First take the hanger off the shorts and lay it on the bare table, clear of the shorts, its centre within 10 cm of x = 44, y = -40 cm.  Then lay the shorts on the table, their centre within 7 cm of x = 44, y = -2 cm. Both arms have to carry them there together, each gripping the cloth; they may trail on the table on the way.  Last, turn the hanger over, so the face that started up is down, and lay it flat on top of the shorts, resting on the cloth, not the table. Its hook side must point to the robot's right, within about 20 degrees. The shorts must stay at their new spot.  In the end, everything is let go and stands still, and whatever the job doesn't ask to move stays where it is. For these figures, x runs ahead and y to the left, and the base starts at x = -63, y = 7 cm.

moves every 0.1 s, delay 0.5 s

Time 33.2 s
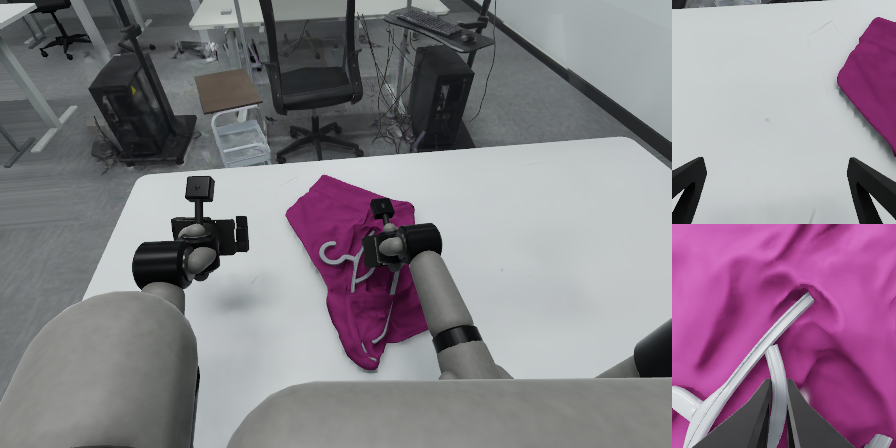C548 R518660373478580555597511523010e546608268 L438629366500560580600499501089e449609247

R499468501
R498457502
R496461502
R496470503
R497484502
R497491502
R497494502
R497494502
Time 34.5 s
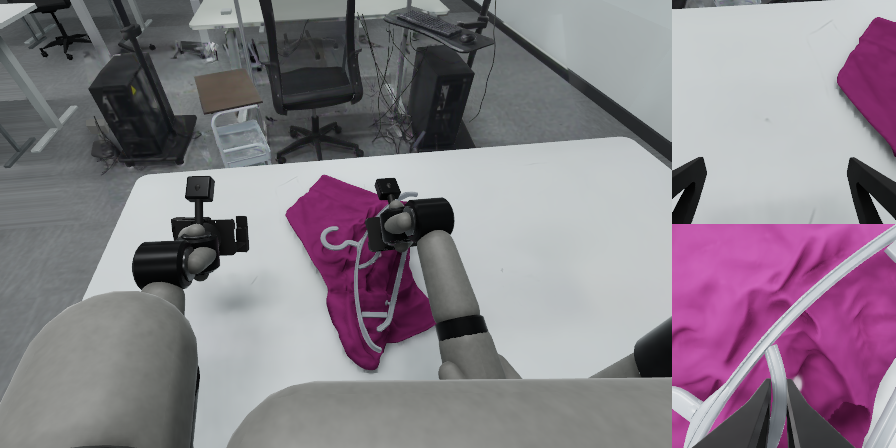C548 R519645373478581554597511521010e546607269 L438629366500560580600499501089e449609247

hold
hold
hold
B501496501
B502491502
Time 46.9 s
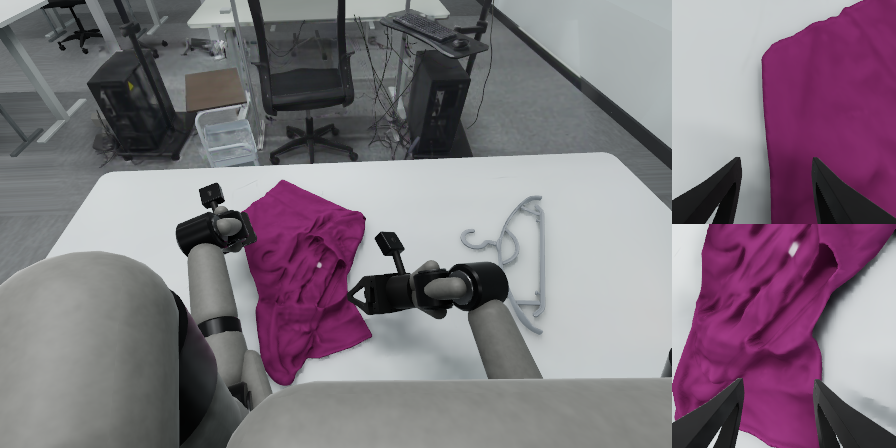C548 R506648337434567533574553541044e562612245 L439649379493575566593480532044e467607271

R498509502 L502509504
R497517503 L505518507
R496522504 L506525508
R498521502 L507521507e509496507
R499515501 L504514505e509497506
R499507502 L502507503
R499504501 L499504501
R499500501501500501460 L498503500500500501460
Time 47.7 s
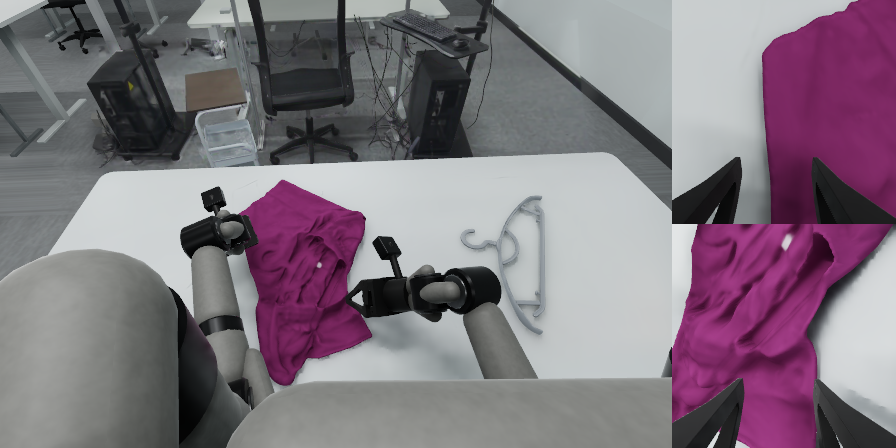C548 R505653337434568532574553541044e562612246 L439654380493575566592480533044e467606272

R499499500501500501460 L498501500500500501460
R500499500501500500470 L498501499500500501470
R500499500500499500490 L499503497499500501490
R500499501500500500492 L499502498499500501491
R500499500500500500492 L499502498499500501491
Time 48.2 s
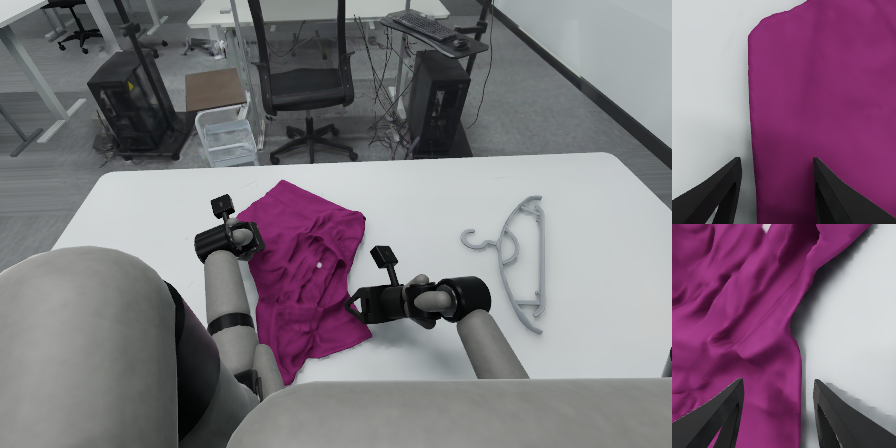C548 R505659338434568532574553540037e563612246 L441660382494575566592479532037e469605274

R501499500500500500492 L499502498499500501491
L500501498
hold
hold
hold
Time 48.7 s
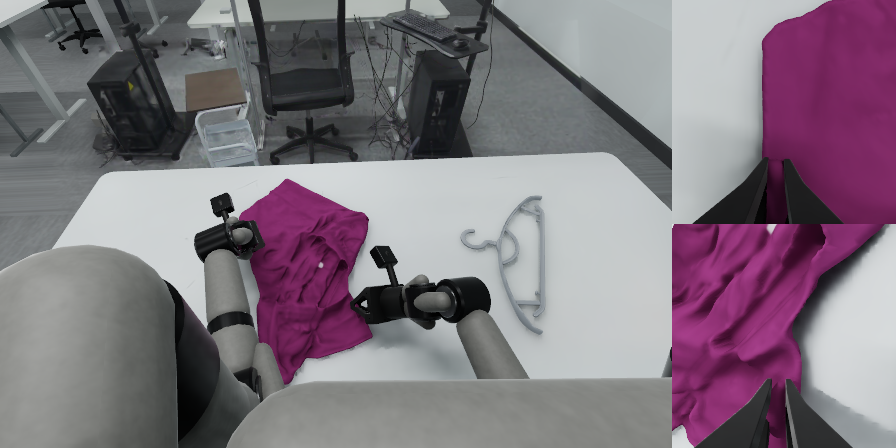C548 R505659338434567532574553541009e563612246 L441660383493574567592479532009e469605274

R500494500 L501495499500500498491
R500488500 L501490499500500497491
R500474501500500501492 L501477499500500493491
R499463502 L501465500501500489491
R503459504500501503492 L505458504502500488492
R507461505500501503492 L511457507502500489492
R519471507 L523463513502501491492
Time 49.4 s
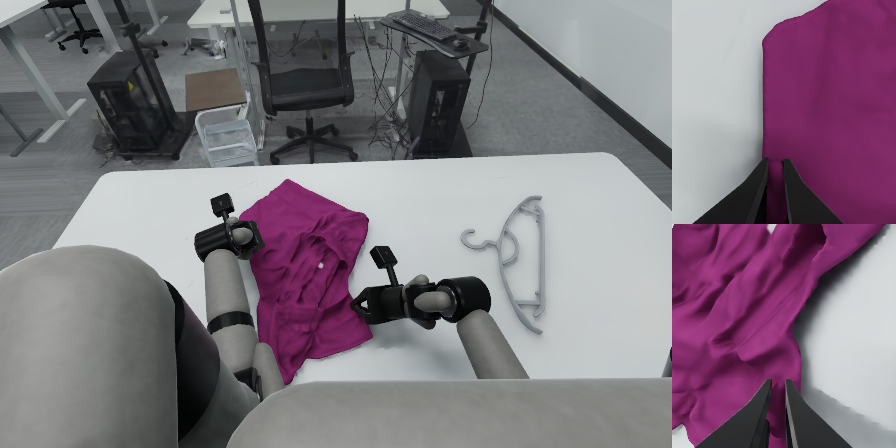C548 R505659337433568531574554541008e563612246 L441659382494575566593480532009e469605274

R525477508501502501492 L529470515502501494492
R537488509 L540482515501501496492
R541494508500501501492e533492505 L549487517501502497492
R545498508500501500492e538490505 L551491517500502498492
R546499510500502498492 L548492517500502499492e533487513
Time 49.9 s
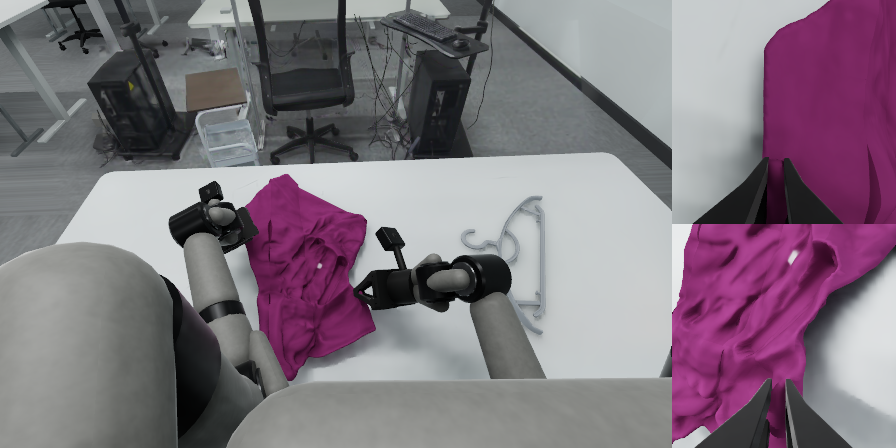C548 R507644338432566531572556540008e562612247 L443647381506577564588466533009e471604276

R541502508 L544496515499502499492e532486512
R534503507500501500492 L543496516
R526509505 L531502513500501500492
R518513504e523489498 L520508509500500503492
R509519502501500500492e519490498 L509515506499500505492
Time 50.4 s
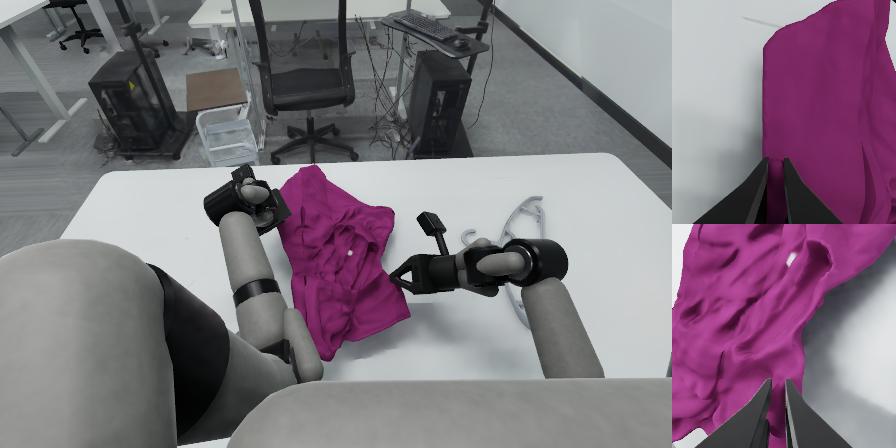C548 R526640342432566533573557538008e573610249 L463643387510578562588463531009e481601281

R507525502 L504519504499500505492
R501526499 L499521503499500505492e504494504
R501525499500500499492 L497518504500500505492e505493505
R500517499 L501510505
R499511499 L502505504501500501492
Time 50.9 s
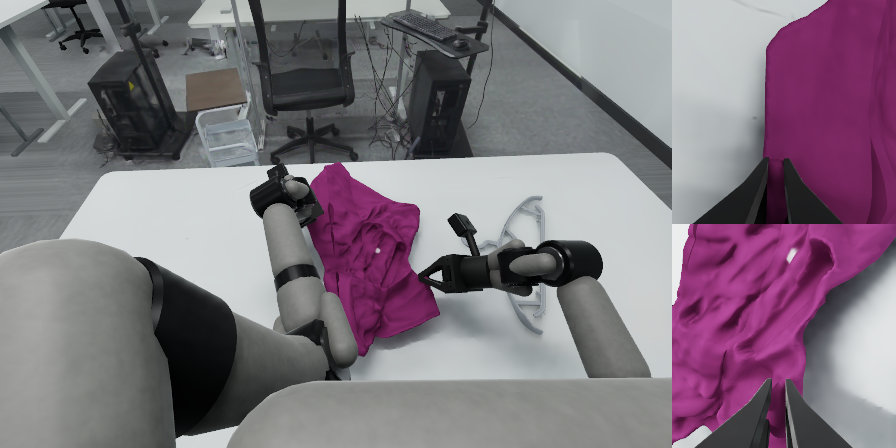C548 R540645345433565535574557537008e583606249 L479648391511579560589465530009e490597285

R500504500500500500538 L500502502500499500537
R500502499500500500538 L499500501500499500537
R499499499500500500530 L499497502500499500530
R499499499500500500510 L500495503501500500509
L500496503
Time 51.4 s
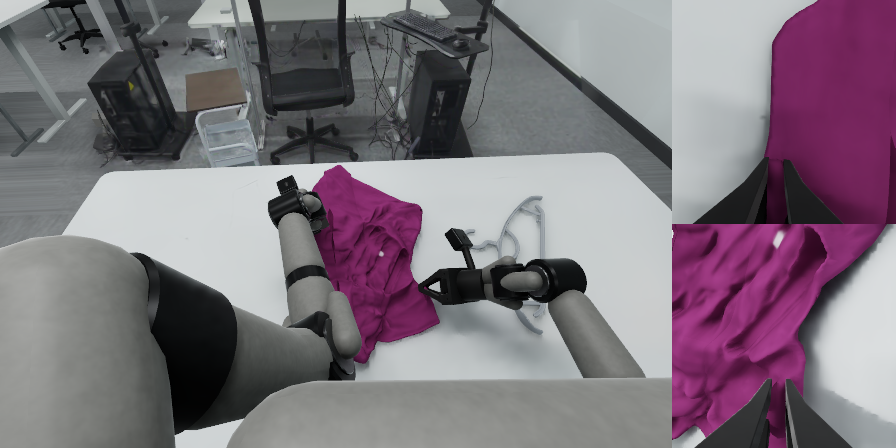C548 R541655346434566536575554537008e585605249 L479657392504581558592473530009e491596287

L499495503
L499495502
L499496502
L500498501
L500498501
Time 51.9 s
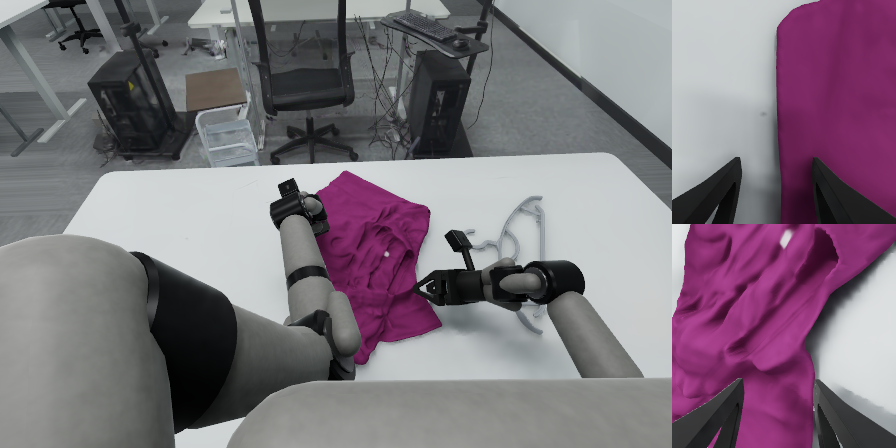C548 R541656346435567536575554537044e585605249 L479659392504582557591474531044e491595287

L500498501
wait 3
R506495500 L497494497
R511491499 L493489493
R523482500 L489479486501500498500
R533476500500500500500 L489477478500500496500
R544477509501504494500 L501482478501502488500
R546481517500507491500 L516488482502504480500
R550485527500510487494 L527492486503505475500
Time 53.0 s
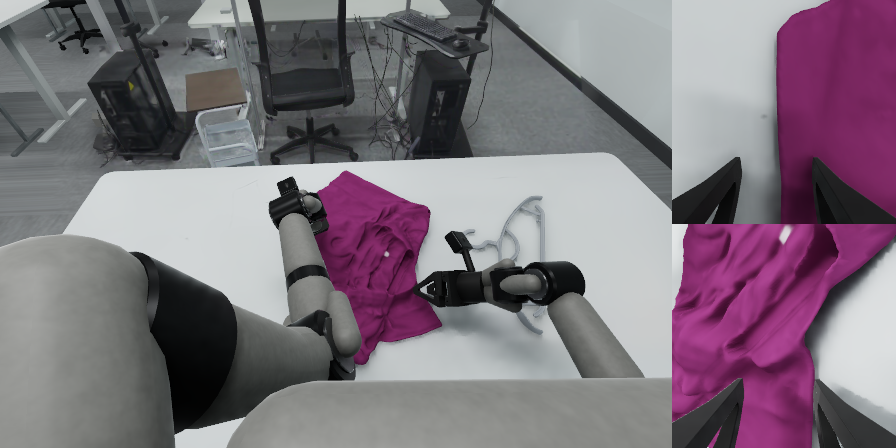C548 R542656345435567536576554537044e586605249 L478657392504581558592474531044e491596286

R556484538502513484494 L529494488504504473500
R559486540502514482493 L532493490504504472500
R557486539502514483500 L532493489504504472500
R557485539502513483494 L533490490505505471500
R557484539502513483500 L534491490505505471500
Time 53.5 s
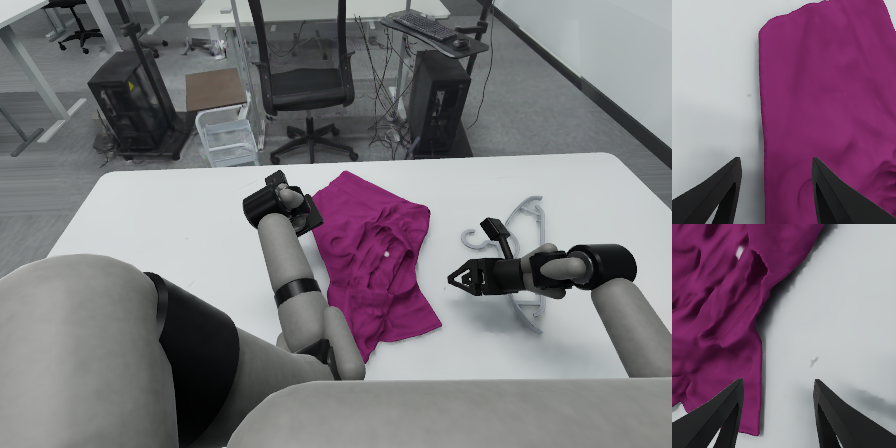C548 R560649348444573539583547531044e591602250 L481646385522576561585454526044e492600280

R553486537501513484494 L532492490504505472495
R547489536502512486500 L534494488503505471495
R529500529502507491500 L532493488503505471495
R515510522502504495500e498489519 L532493488504505472500e488505494
R503513513 L527494490503504476500e487505494
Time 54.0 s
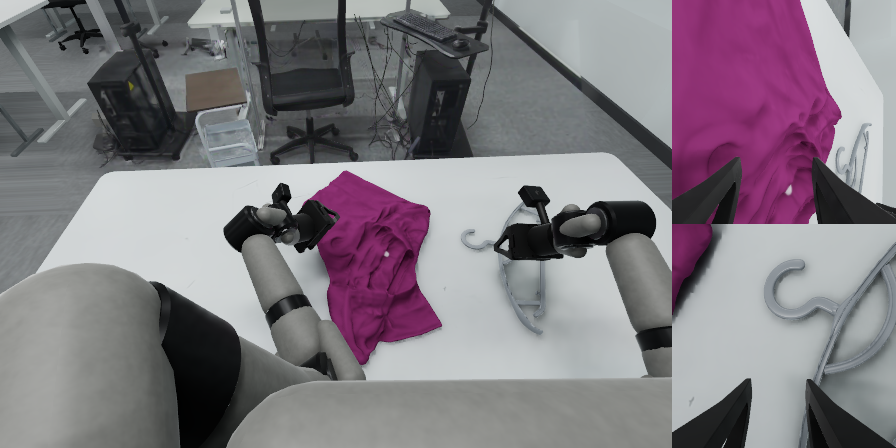C548 R590645366479584549598518510033e592598263 L495641381558550564556418513044e492602277

R500510508 L521498491502504481500
R499503505 L514498494502503487500
R498497505 L510497496502502491500
R498495505 L504496500501500496500
R499495505 L502497500
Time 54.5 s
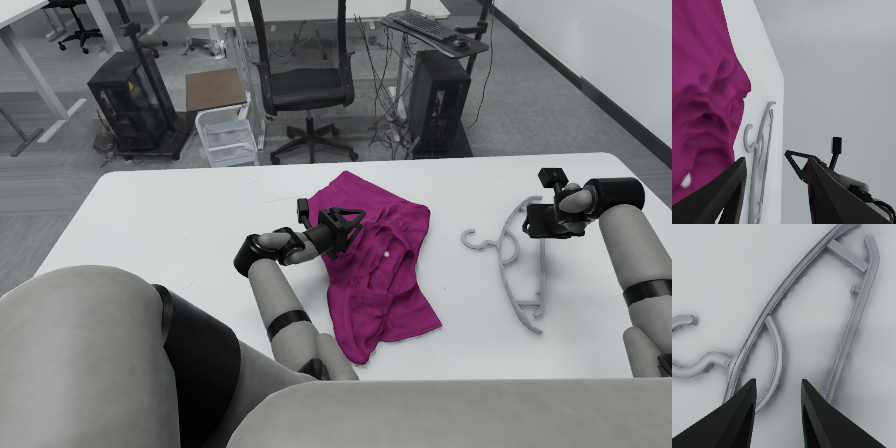C548 R607646378503586552600499496028e591592275 L512635378579509561509400502038e491603275

R499495504 L501498500
R499496503
R499498501
R499498501
hold
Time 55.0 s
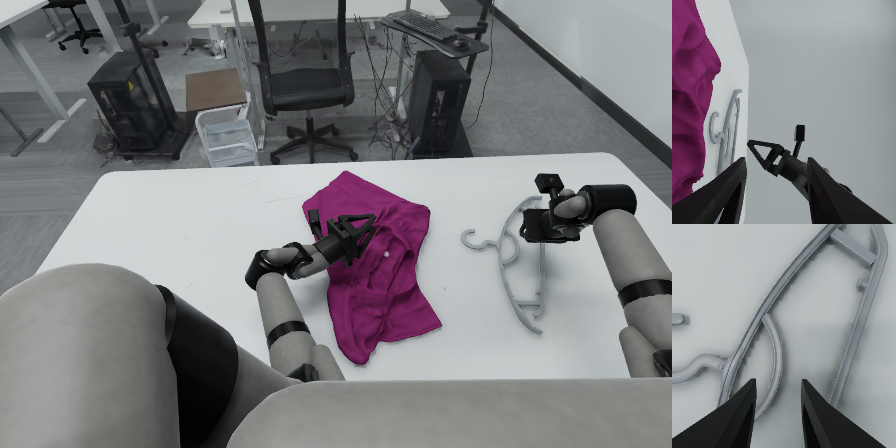C548 R607649379503586552600500495028e590592276 L517635375581494558492400500038e488604274

hold
R500503502
R500508503
R500519506499499500500
R499527508
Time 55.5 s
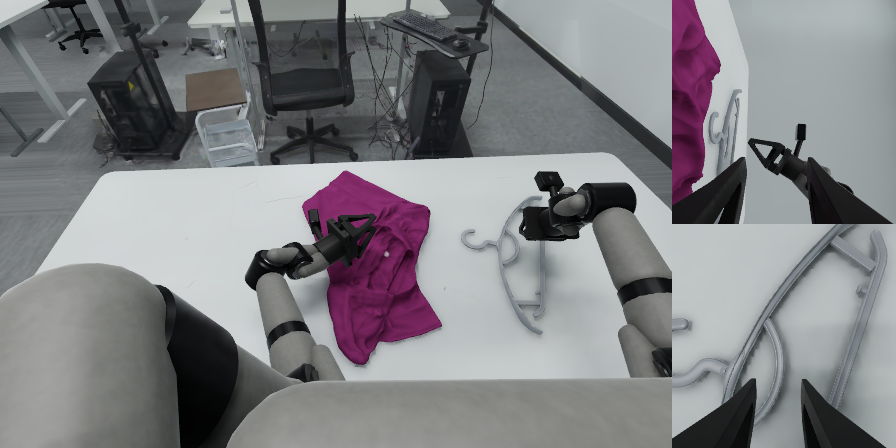C548 R607649380503585552600500495028e590592277 L517635375581493558492400500038e488604274

R500525507
R500518507
R499511506
R498508504
R498505502
R499504500
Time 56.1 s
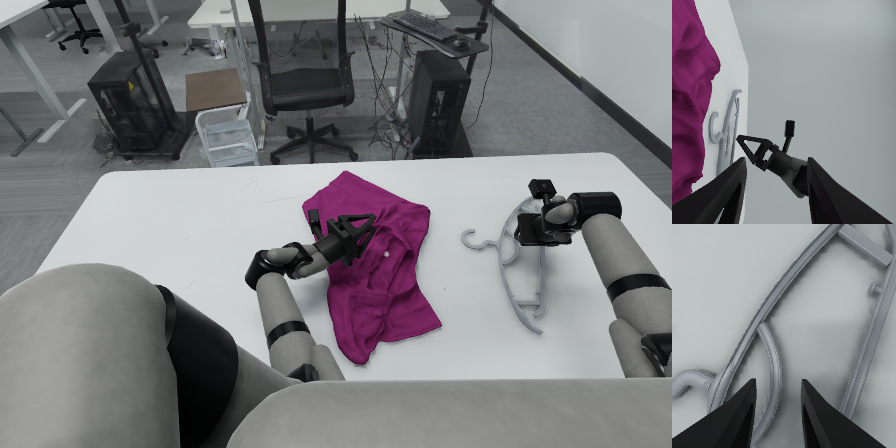C548 R608657382502586552600500496028e588590280 L517635375581493558492400500038e488604274

R499502500500499500472
R499500500500499500472
R500500500500500500486
R500500499500500500491
R500500499500500500491
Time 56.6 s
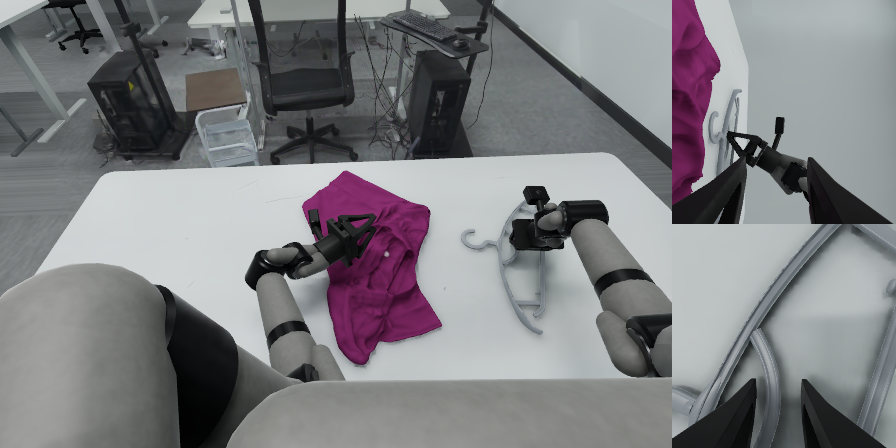C548 R608663384502585552600500496028e586589284 L517635375581493558492400500038e488604274

R500500499500500500491
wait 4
R500492500
R499486500
R497472500500500501491
R496463499500500501491
R484463501501499508491
R474469502503498515491
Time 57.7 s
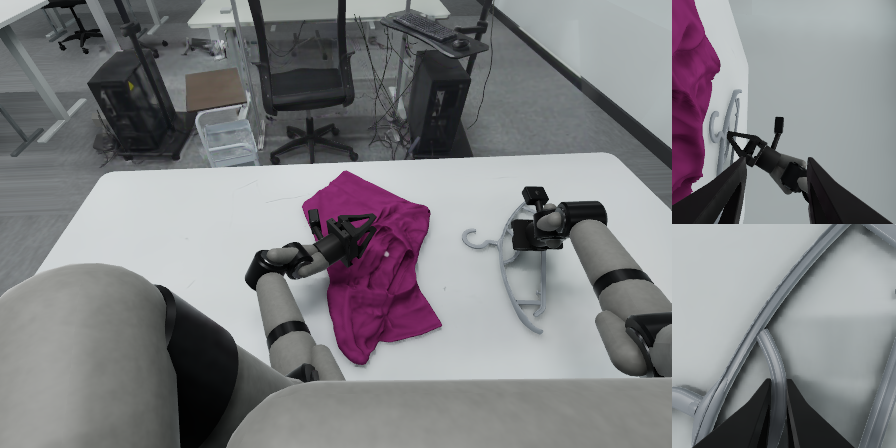C548 R608663384502585553600500497010e586589284 L517635375581493558492400500038e488604274

R459477502504496522491
R451482501504494526491
R448482503504494528491
R447481504505494528491
R448479505505495527491
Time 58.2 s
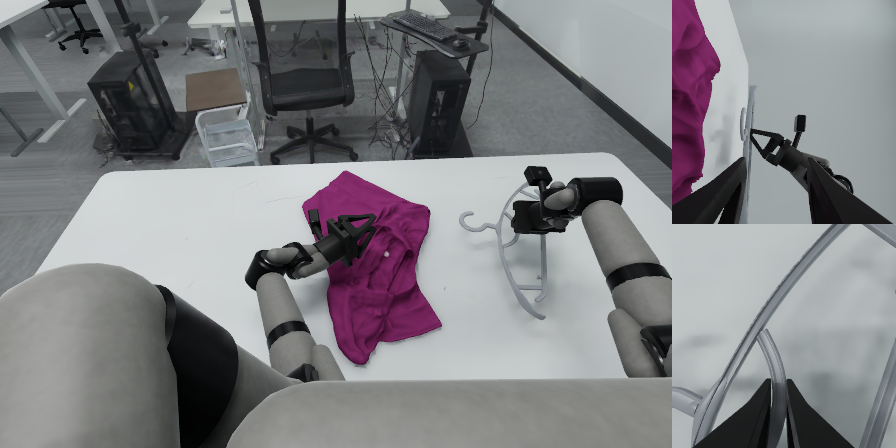C548 R601648386493584554600509499009e588589281 L517635375581493558492400500038e488604274

R447479504505494527491
R447479504505494528491
R449479505505494528491
R450479505505495528491
R448477506505495528491
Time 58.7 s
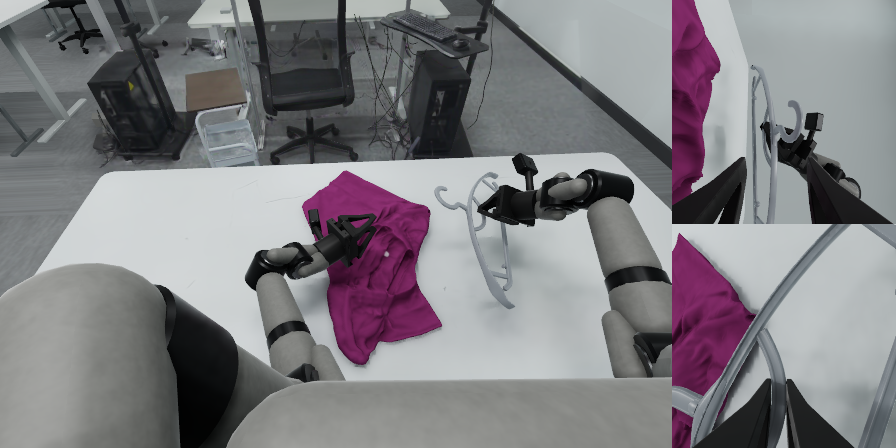C548 R577638388454567558586550511009e586592280 L517635375581493558492400500038e488604274

R447476506506494528491
R448477506506494527491
R455477506505495524491
R462478506504496520491
R476483504503497514491
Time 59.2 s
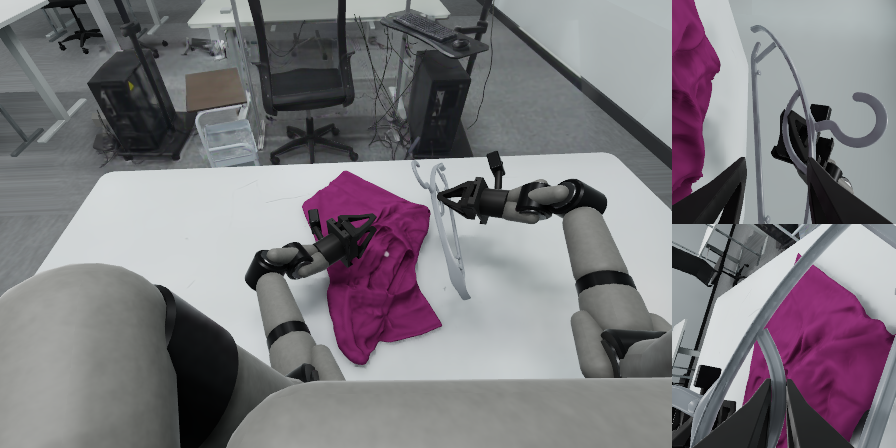C548 R551629390424533556552582524009e579594282 L517635375581493558492400500038e488604274

R484487503503498509491
R493492503502499504491
R497494502
R499495501
R500496501
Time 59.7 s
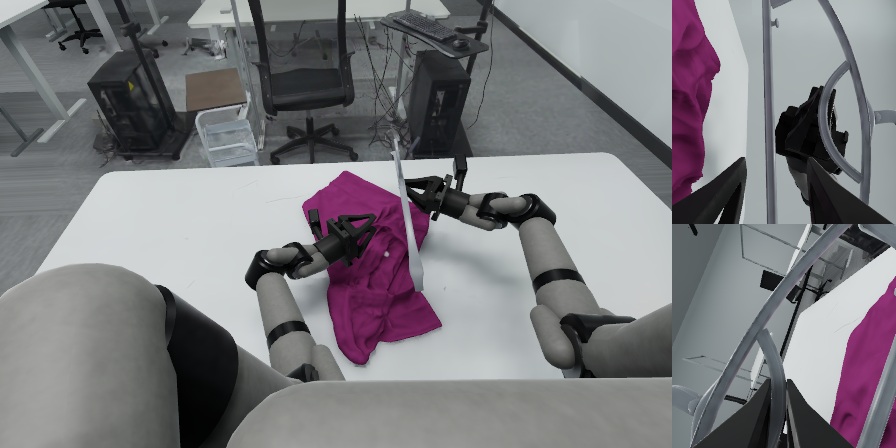C548 R530621391414496550515593532009e571594287 L517635375581493558492400500038e488604274

R500496501
R500496501
R500496500
R500497500
hold
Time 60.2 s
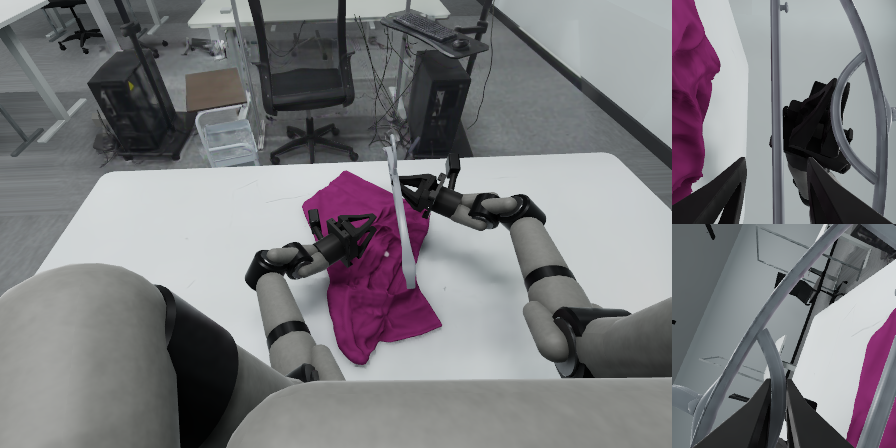C548 R527620392413491549509594534009e569594288 L517635375581493558492400500038e488604275

L505499503
L511498506500501499500
L523498514499502498500
L533495521499502497500
L533492522
L527492519500501499500
L517495512
L511496508
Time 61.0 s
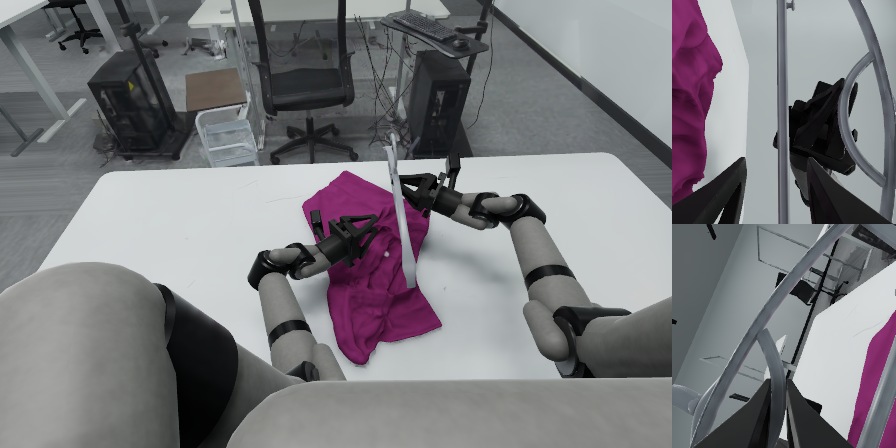C548 R527619392413491549509593534009e569593288 L520636376581493558491400501038e488603276

L503499505500500501462
L501499502500500501462
L500499502501500501477
L500501501500500501491
L499501501500499501491
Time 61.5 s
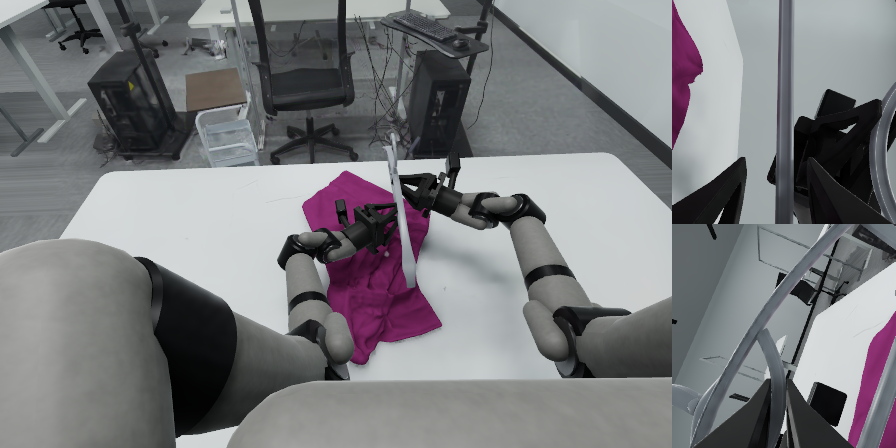C548 R527619392413490549509593534009e569593288 L532635384582492556488401503038e489597285

L500500501500499501491
hold
Le496501499
Le496501499
R498499499
R497500499
R497500499
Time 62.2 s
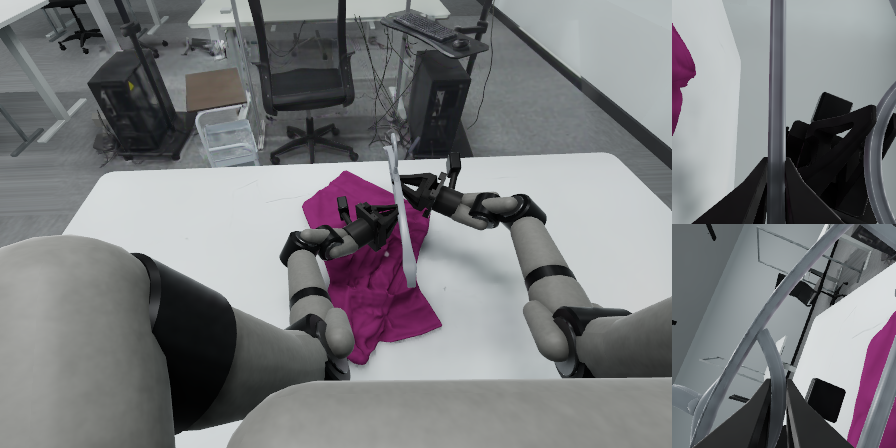C548 R528619392414490549509593535009e569593288 L533634385582491556488401503010e489597286

R497500499
R498500499
R498500499
R498500499
R498500499
R498500499
R498499499
R498499499500500501520
R498500499499500501520
R498499499500500500517
R503500501
R504502501
R504504501 L500498499
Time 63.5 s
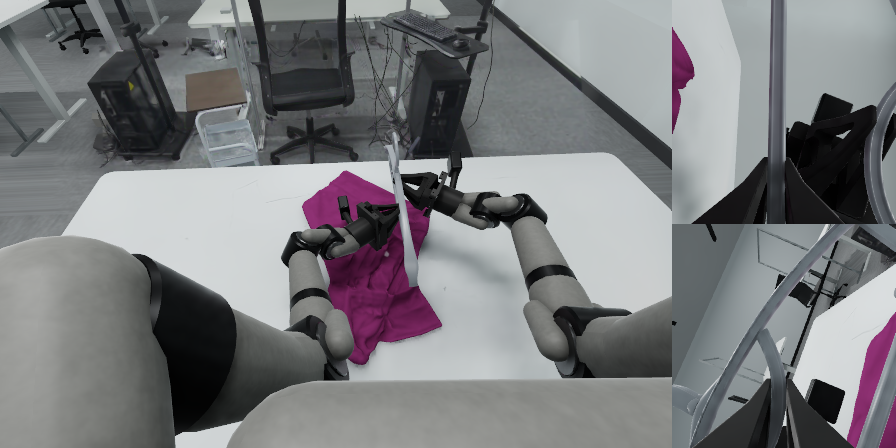C548 R528619393414490550509593535010e569593288 L534633385582492557488401503010e489597286

R503503500
R509502496
R515503492
R530505485499501498500
R540505479500501497500
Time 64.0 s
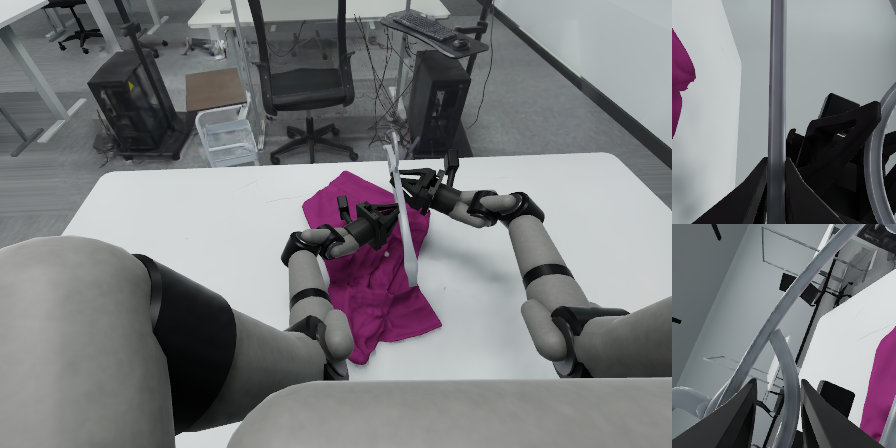C548 R526617392413489548507593536027e569594288 L533633385582492557488401502010e489597286

R541506479501502488509 L498500500500500504491
R535509480501503481509 L495502500500500508491
R530508484501504475515 L488504501500500517491
R529510485501505472511 L484507501500500524491
R530512485500505470515 L480507501501500527491
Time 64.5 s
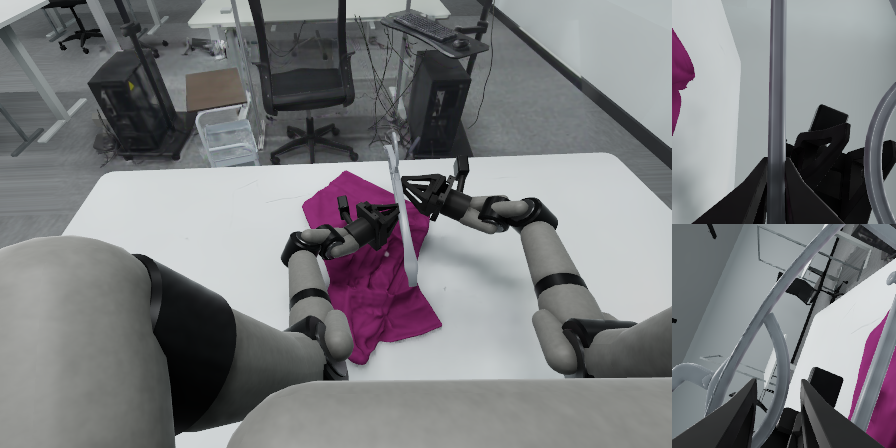C548 R533619388413491549510593535027e572596284 L534633385582491557488401502010e489597285

R529512485500505470510 L482506501501500528491
R529511485501505471515 L480507501500499529491
R530510485501505471511 L479508501500499529491
R530511485501505470516 L479508501500500529491e494503496
R530510486501505470511 L478507501500500530491e492502498
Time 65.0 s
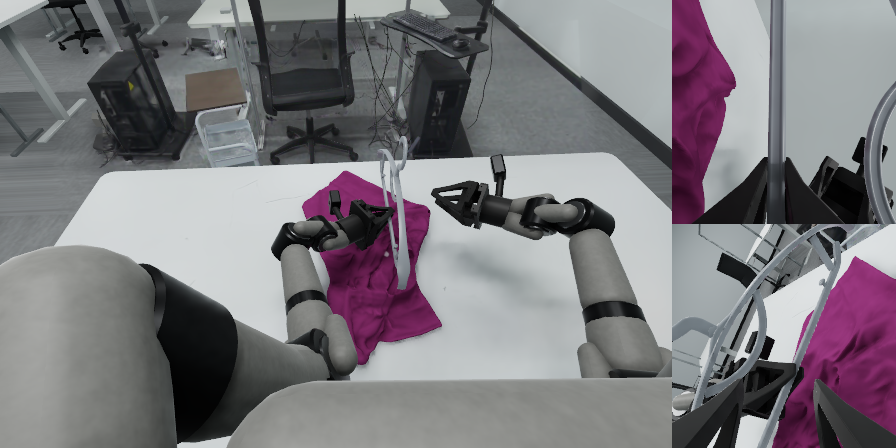C548 R549622380419521555546581536047e581600272 L527637385581515556515401503010e490599282

R529509486501505471515 L474508502501499530491
R529509485501505471510 L473505505502499530491
R524509486500504475514 L476504505501499530491
R521507488500504478509 L474503505501499530491
R514504492500503485505 L475501505502499530491
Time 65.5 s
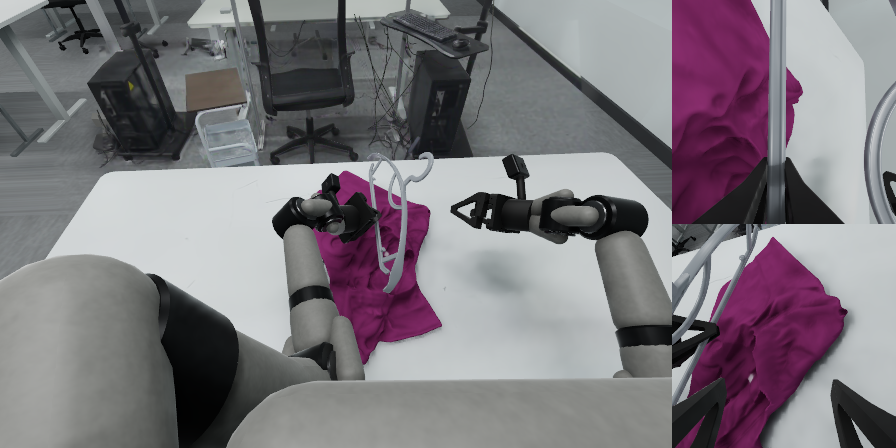C548 R564627374445555562583546532070e587601262 L520641385565552555561421503010e491601280

R509502494500501491500 L475503505502499530491e508495503
R505501497500500495500 L477506505501500528491e511494503
R502500499 L483509503500500523491
L494518503501501514491
L493524504502499508491
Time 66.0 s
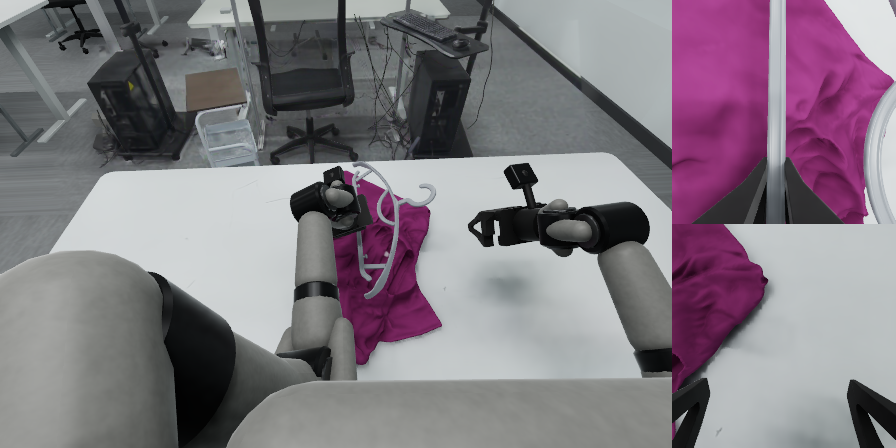C548 R576631369477571567596506526089e591600256 L508645385530578555592462504010e489601280

L495523503501499504491e510496501
L495519502e513496501
L503510502
L505505501
L501502501500500499519
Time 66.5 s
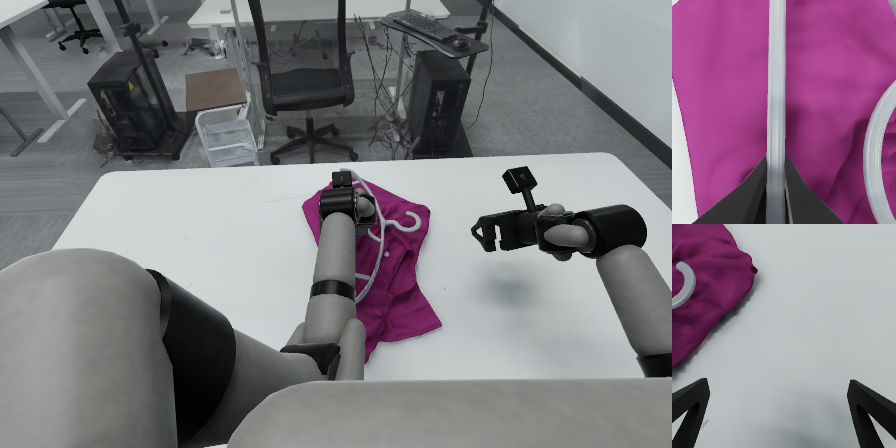C548 R577632367482572567597501526089e592600254 L500653386499583556600500503010e490600281

L500501501500500499519
L500501501500500499517
hold
hold
hold
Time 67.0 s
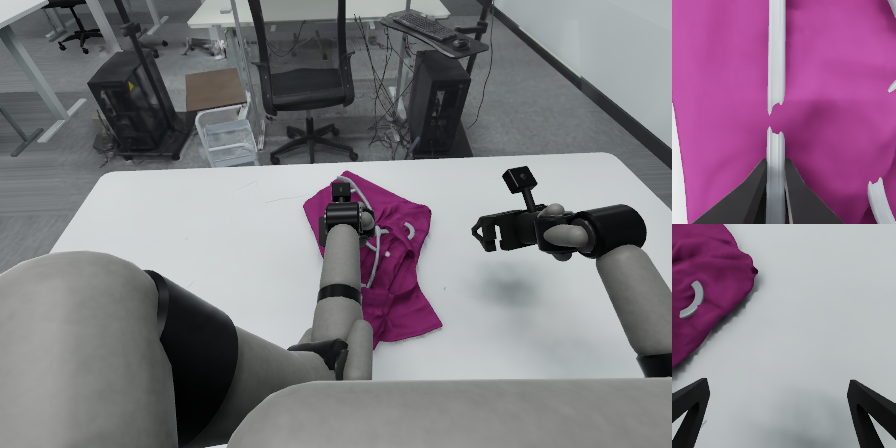C548 R578631367482572567597500525089e592600254 L498660386495582556600504504010e493599281

hold
hold
hold
hold
hold
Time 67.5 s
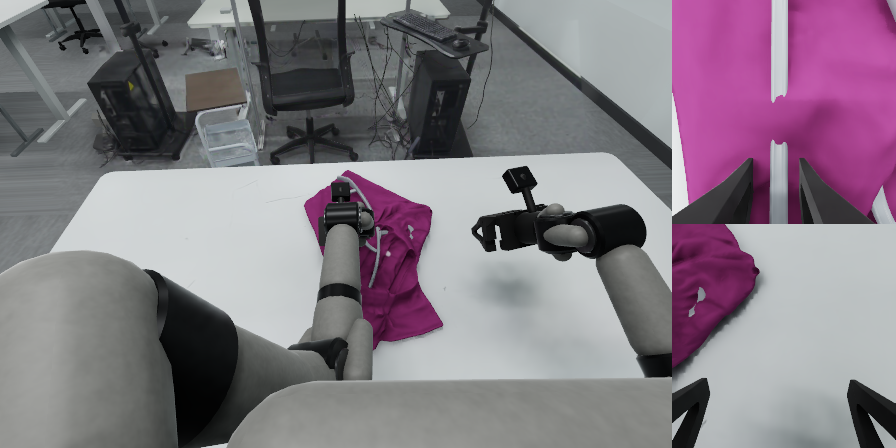C548 R578631367482572567597500525089e592600254 L498660387495582557600503504027e493599281

L499493499
L499487499
L498474498
L498460500501501501500
L484456499504504500512e495506491
L471461496505506499512e481512487
L449475488505507500525
L442481484506510500519
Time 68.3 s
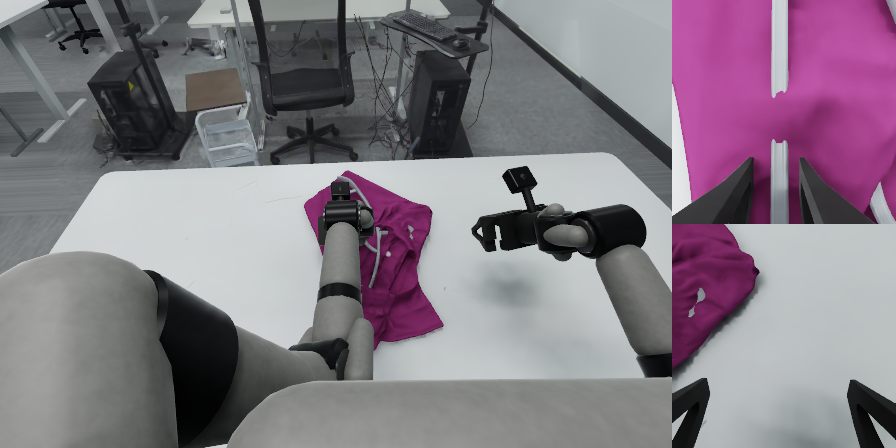C548 R578631367482572567597500525089e592600254 L498658385496584555600502504028e492599281

L438481484507511500528
L436479485507510501519
L448482486506510501526
L458484488505509500517
L475488492504506500510
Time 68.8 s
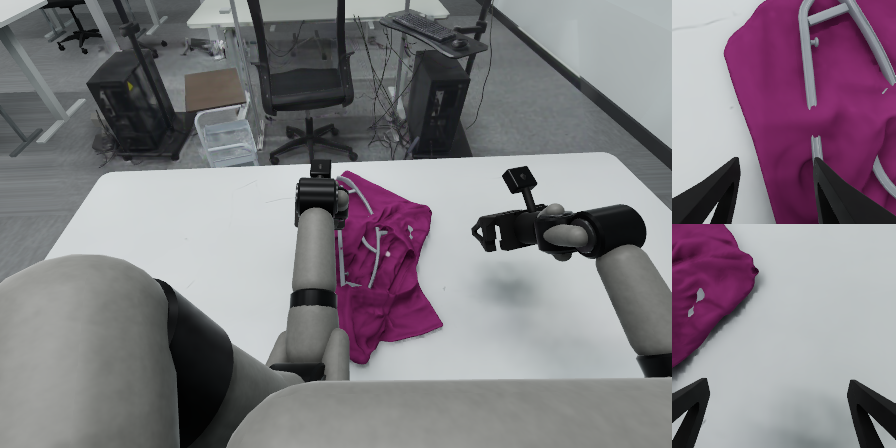C548 R578631367482572567597500525089e592600254 L486641384504579561600499494051e484604275

L484491495503504501500
L498494498502503499500
L501494500
L502495500
L504495500
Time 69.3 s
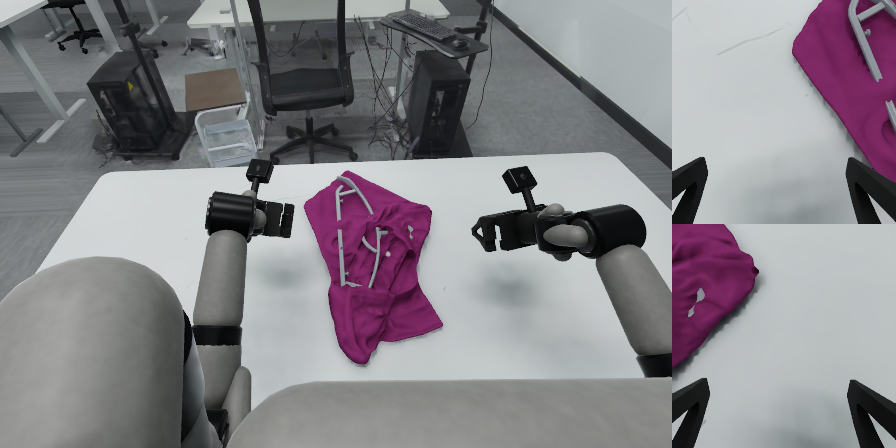C548 R578631367482572567597500525089e592600254 L459633377514573567598500480088e459607265

L504495501
L502497501
L501497500
L501498500
hold
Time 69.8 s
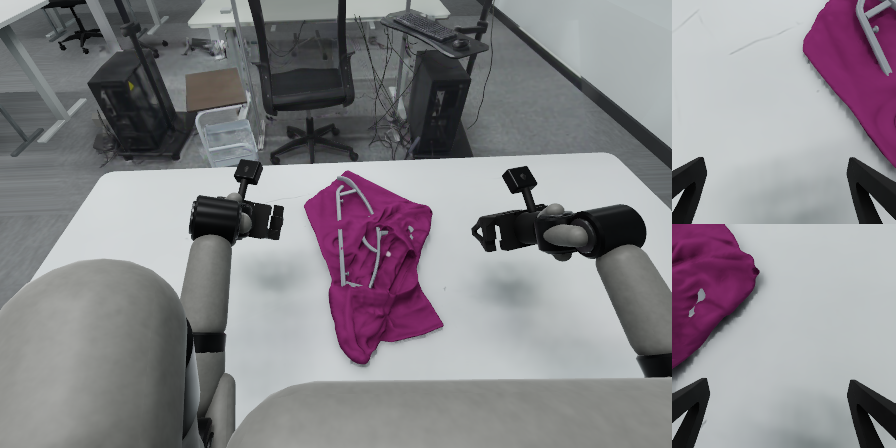C548 R578631367482572567597500525089e592600254 L456633376516572567597500478089e455607263

hold
hold
hold
hold
hold
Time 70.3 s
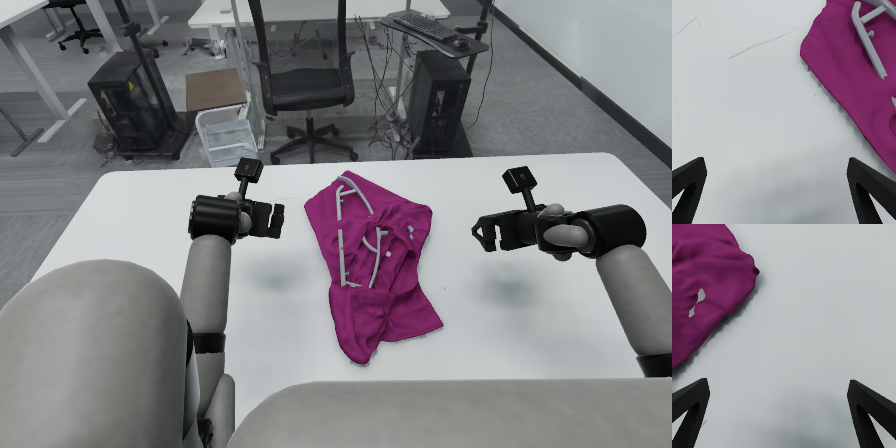C548 R578631367482572567597500525089e592600254 L457631376516572568597500477089e455607263

hold
hold
hold
hold
hold
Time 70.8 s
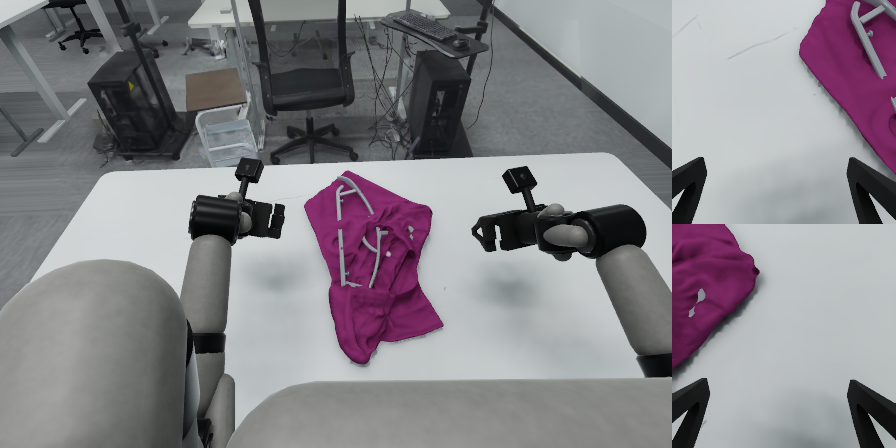C548 R578631367482572567597500525089e592600254 L457632376516572568597500477089e455607263

hold
hold
hold
hold
hold
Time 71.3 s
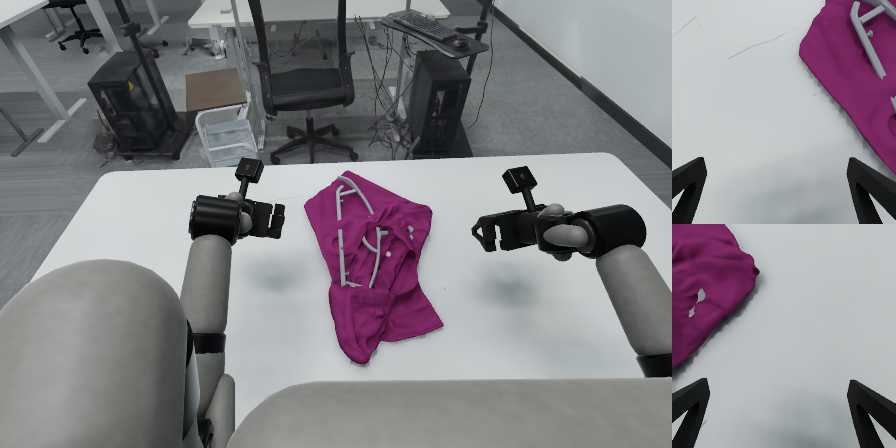C548 R578631367482572567597500525089e592600254 L457632376516572568597500477089e455607263

done
